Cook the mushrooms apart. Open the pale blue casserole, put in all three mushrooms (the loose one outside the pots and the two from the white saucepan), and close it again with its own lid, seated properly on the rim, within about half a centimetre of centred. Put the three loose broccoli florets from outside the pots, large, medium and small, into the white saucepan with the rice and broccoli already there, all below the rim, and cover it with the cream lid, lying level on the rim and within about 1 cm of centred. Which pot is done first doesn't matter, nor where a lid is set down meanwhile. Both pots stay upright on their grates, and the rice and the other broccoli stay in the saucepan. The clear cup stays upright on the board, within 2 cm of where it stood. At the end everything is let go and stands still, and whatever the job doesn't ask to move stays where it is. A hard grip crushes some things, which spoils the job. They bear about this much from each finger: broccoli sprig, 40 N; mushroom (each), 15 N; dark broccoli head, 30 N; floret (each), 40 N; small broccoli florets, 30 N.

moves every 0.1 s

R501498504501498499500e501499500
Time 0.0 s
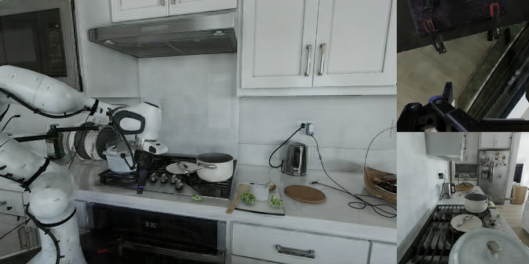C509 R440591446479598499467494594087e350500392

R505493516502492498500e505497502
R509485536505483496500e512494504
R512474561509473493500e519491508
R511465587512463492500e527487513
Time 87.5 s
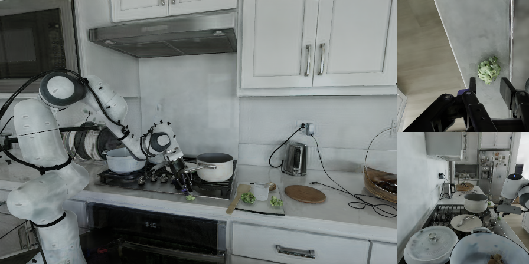C509 R490611479537592485544496590033e385493426

R504520503504502499500
R503517504504501499500
R502513505504501500493
R501508506504501500493
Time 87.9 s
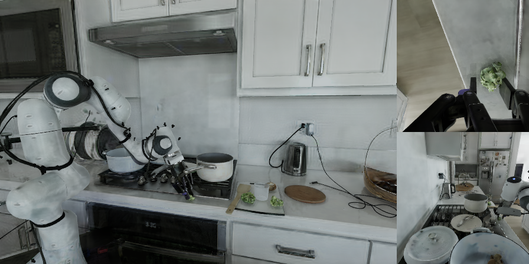C509 R491615478537592485545497589031e389493425

R501505507504501499494
R502503507504501499500
R502503507504501499500
R502503505503501499500
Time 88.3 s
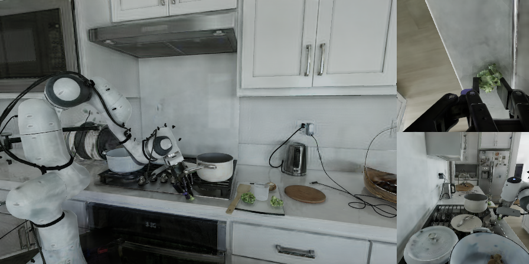C509 R491616479537592487545495589026e390493425

R501503502
R500502501
hold
hold
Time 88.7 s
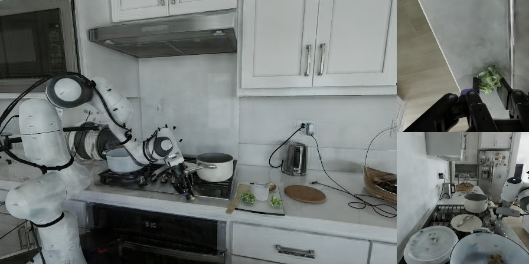C509 R491616480537592488546493589026e391493425

R499497500
R498494500
R498492500
R497489500
R497489499
R497489499
R497491499
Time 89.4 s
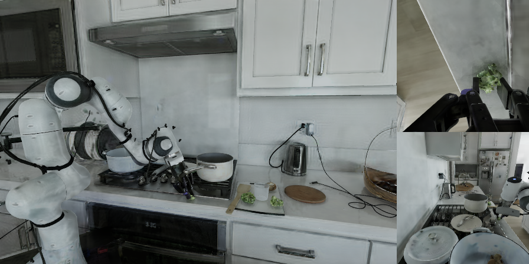C509 R492615480537592488547492588026e390493425

R497492499
R496493499
R496493499
R497494499
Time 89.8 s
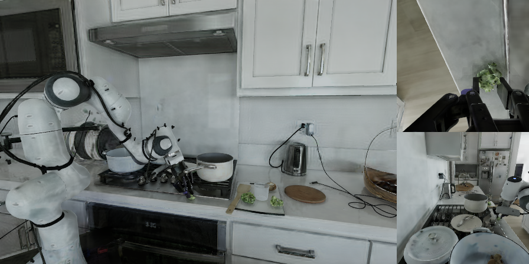C509 R491615481537592489546492588026e389493426

R497495497
R498498495
R498501495
R498502496
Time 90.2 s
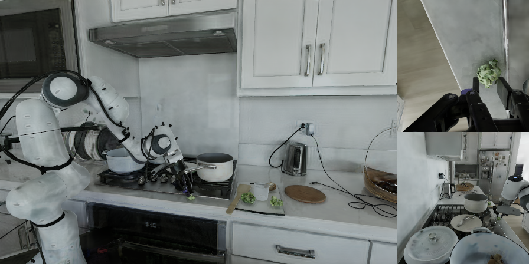C509 R491613480538592488545492589026e387493426

R498503498
R499502499
hold
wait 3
R501503501500500500507
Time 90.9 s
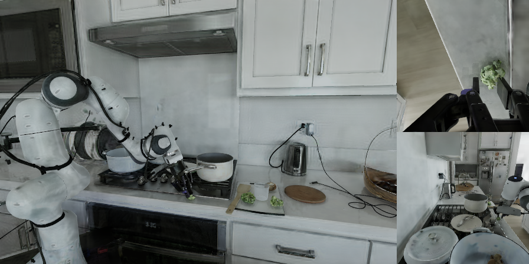C509 R491614479538592487546493589026e387493426

R501506501500500500507
R502509500500500500505
R502511500
R503510501501500500492
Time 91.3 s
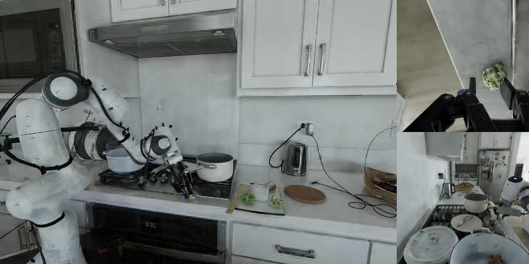C509 R490614479538592487545494589033e387493426

R504508501501500500492
R504506501501500500492
R505505501
R505504501
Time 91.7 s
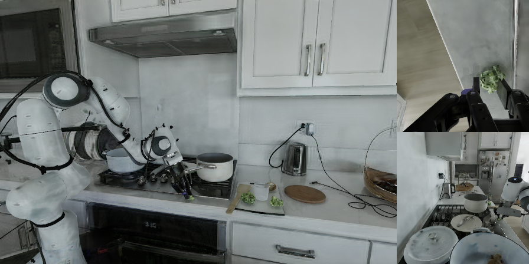C509 R490615479537592487545494589024e388493426

R505504501
R505503502
R504502503
R504501504
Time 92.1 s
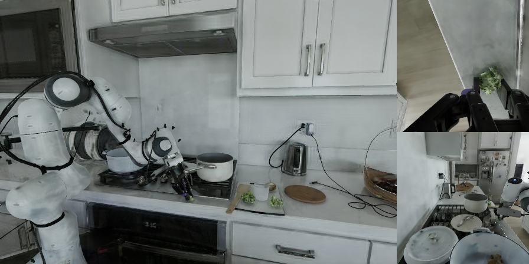C509 R491617478537592487546495589024e390493425

R502499505
R501499504
R500498503
hold
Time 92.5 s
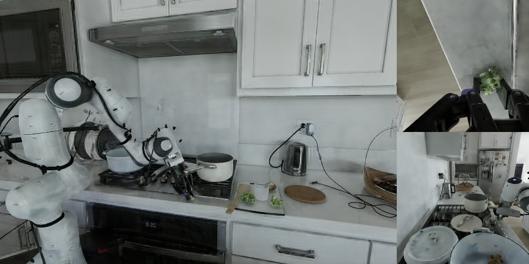C509 R491617480537592488545493589024e391493425

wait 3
R499497499
R499494499
R498491499
R498489499
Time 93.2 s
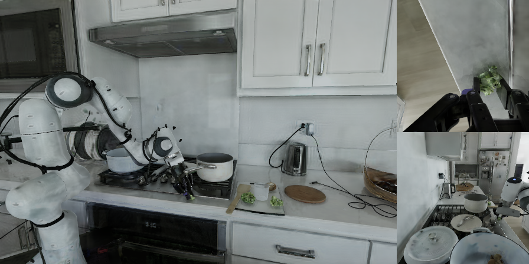C509 R491616480537592488546493589024e391493425

R497490499
R497492498
R496494498
R495495498
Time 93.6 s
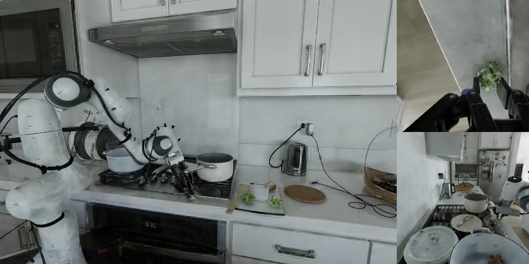C509 R492615480538592488546492588024e389493426

R495496498
R495496498
R496496498
R496498496
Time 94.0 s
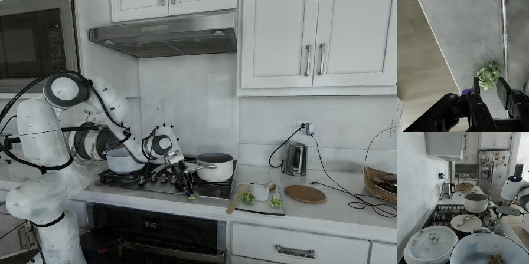C509 R491614481538592489545492589024e388493426

R497500495
R497501495
R498502497
R499501498
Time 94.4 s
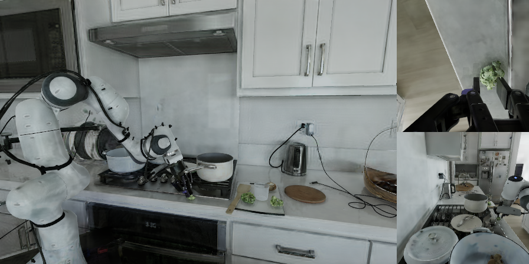C509 R490613480538592488545493589024e387493426

hold
hold
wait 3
R502501501496495502510
R504502501491490504510
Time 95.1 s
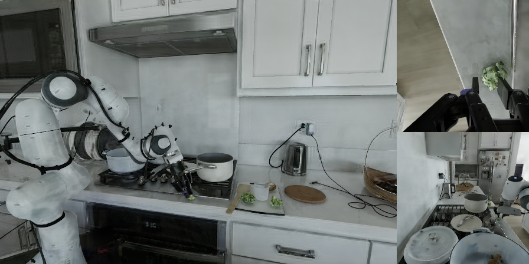C509 R490614479537592486544496590030e387493426

R505504502492491504508
R506507505496494502500
R506509506499496502500
R506511504
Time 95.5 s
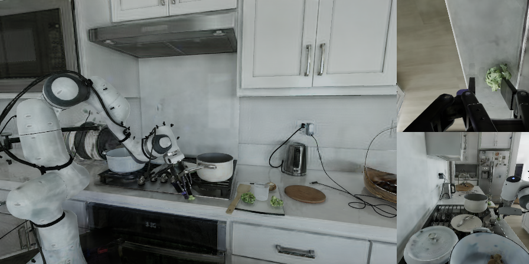C509 R490614478536592483539502592034e388493426

R506508502
R506506499
R509505501
R510506503
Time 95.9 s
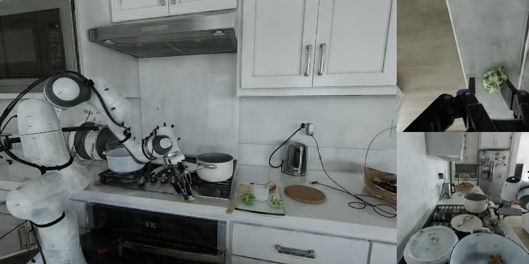C509 R490616477535592483538502592034e389493425

R510506504
R510505504
R510504504
R509503503
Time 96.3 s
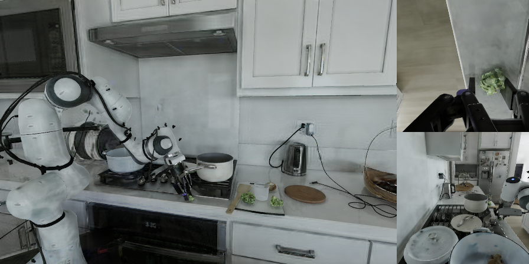C509 R490616478535592483537503593034e391493425

R509503503
R509503502
R508503503
R505503503
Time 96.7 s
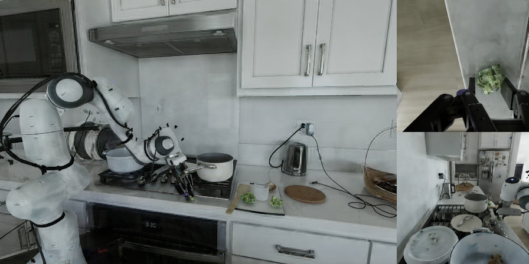C509 R492617478535592483537502593034e393493424

R502502503
R500500503
R499499502
R498498501
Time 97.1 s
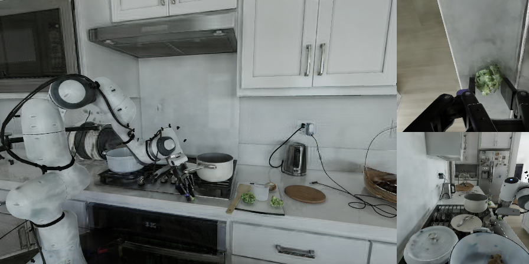C509 R492617479534593485537502593034e395493424

R499498499
R499499498
R500499497
R500499497
R500499497
R499499498
R499499498
R499499498
R499499498499500499492
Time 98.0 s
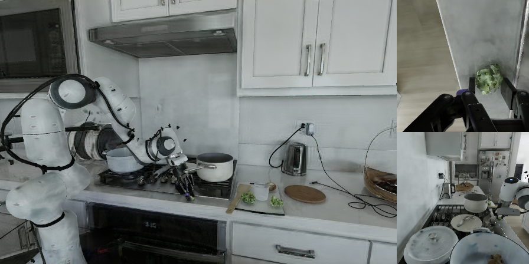C509 R492617479535592484537502593033e395493424

R499499498499500499492
R499500499499500499494
R498500499
R498501500
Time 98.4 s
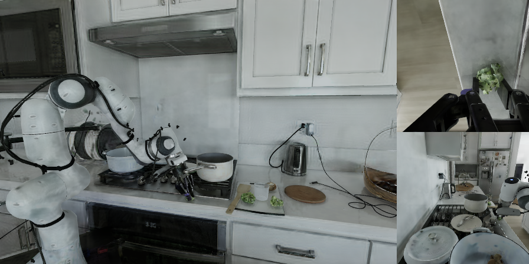C509 R492617478536592484537502593026e394493424

hold
hold
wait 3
R499497501
R499494501
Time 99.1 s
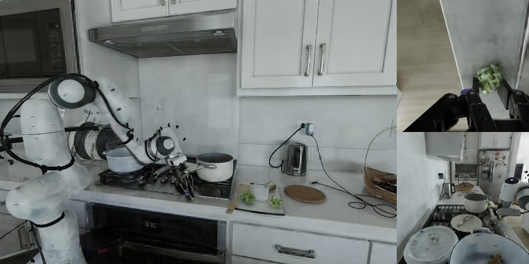C509 R492617478536592483538502593026e394493424

R498492502
R497490502
R496493502
R496495501
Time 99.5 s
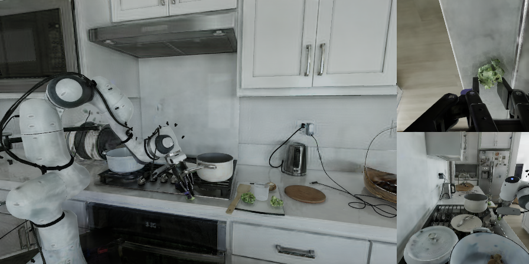C509 R492615478537591483538502592026e392493425

R496498501
R496499501
R496500501501500503500
R500500500500500500500
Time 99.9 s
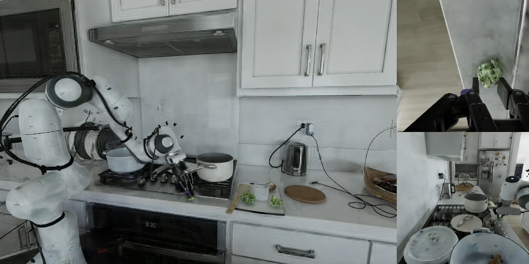C509 R492614479537591483538502592026e391493425

R500500500
hold
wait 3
R501502500500500500506
R501504501501500501506
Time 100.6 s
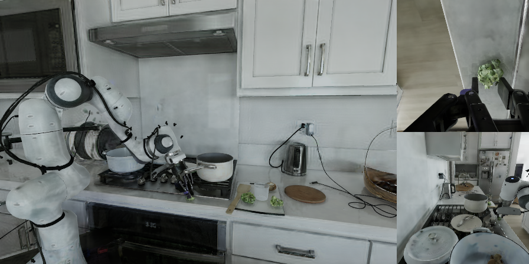C509 R492614478537591483538502593030e391493425

R501506501501500501505
R501508501501500502500
R501508502501500502493
R502508502501500502493
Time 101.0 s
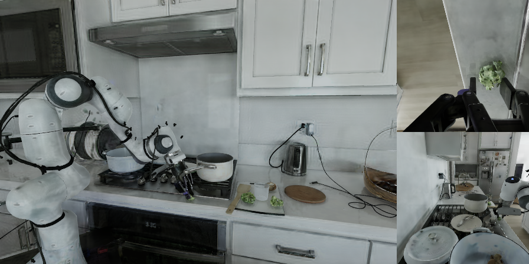C509 R492615478537591483537503593029e391493425

R502507503502500502493
R502506503
R502506503
R502506503
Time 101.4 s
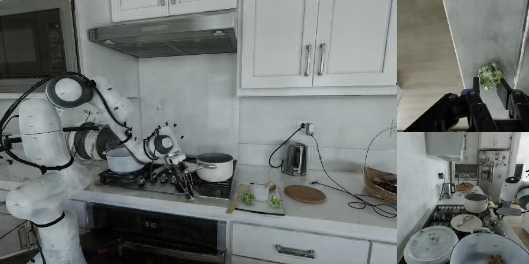C509 R491615478537591483537503593025e391493425

R502505503
R503504503
R503501504
R503500504
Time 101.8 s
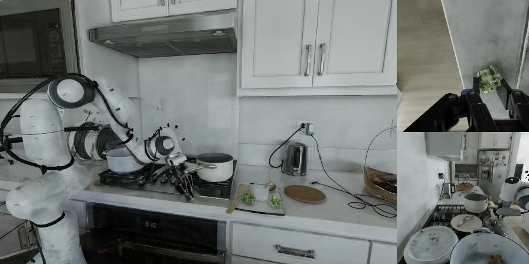C509 R492617478535592483538502593025e393493424

R502499503
R502498502
R501498501
hold
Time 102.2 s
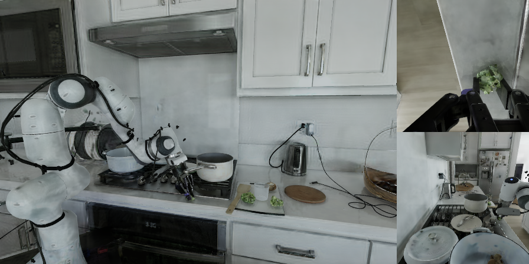C509 R492617479535592484538502593025e394493424

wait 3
R499497499
R499494500
R498491500
R497489500
R497490499
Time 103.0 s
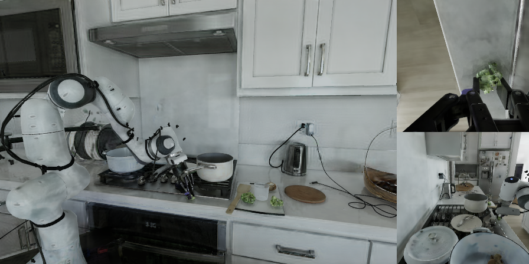C509 R492616480536592485538501593025e394493424

R496492498
R496494497
R496495497
R496496496
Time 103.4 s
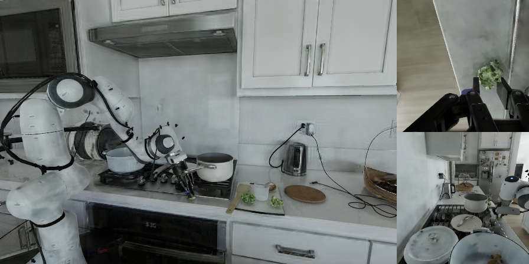C509 R493615480536592485538500593025e392493425

R496496496
R496497496
R496498496
R496500496
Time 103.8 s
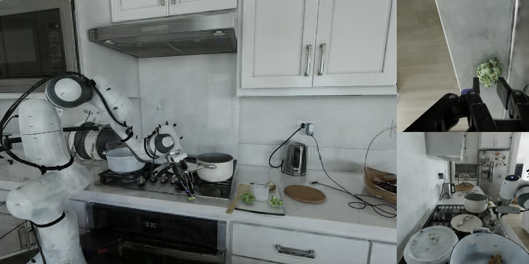C509 R492613480536592485537500593025e391493425

R497501496
R498501497
R499501498
hold
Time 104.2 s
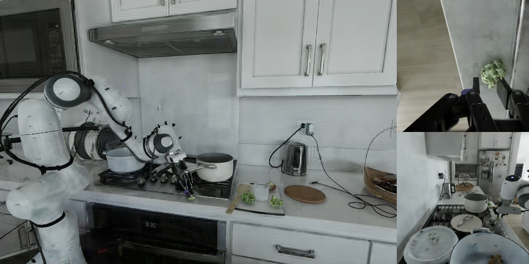C509 R491614479536592484537501593025e390493425

hold
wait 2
R501502502500500500509
R501503502500500500509
R501505502500500500507
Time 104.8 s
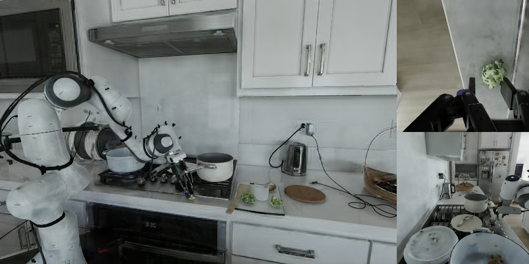C509 R491614479535592484537502593034e390493425

R502506502
R502507503
R503508503
R503509503500500500495
R503510503500501500495
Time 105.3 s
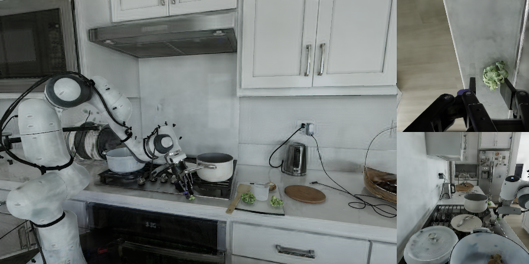C509 R491615478535592483537503593031e390493425

R503508502
R502507501
R503505501
R502505500
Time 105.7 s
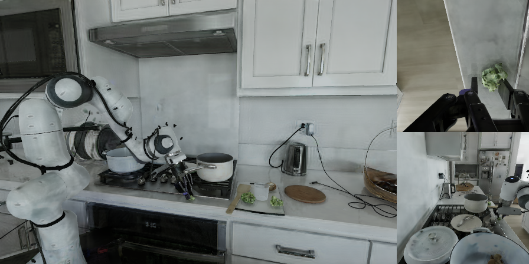C509 R491615478535592483537503593029e391493425

R502505500
R503505500
R503504500
R503504500
R503504501
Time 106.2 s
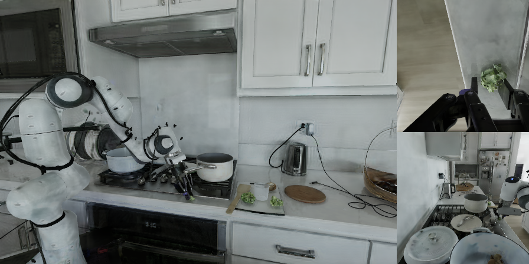C509 R491616478535592483538503593029e391493425

R503504501
R503503501
R503502501
R503500502
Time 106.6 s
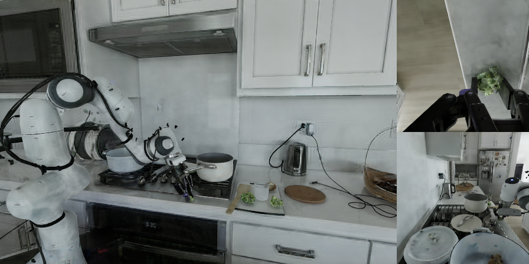C509 R491617477535592482538503592029e393493424

R502499503
R502497504
R502497503
R501498502
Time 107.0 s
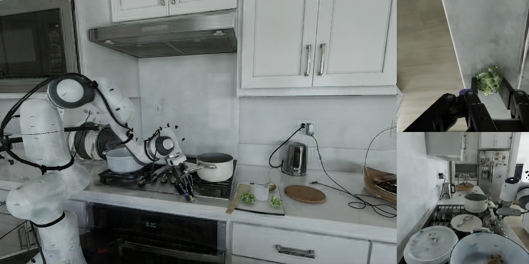C509 R492617478535592483538502592029e393493424

hold
hold
hold
R499500500500499500515
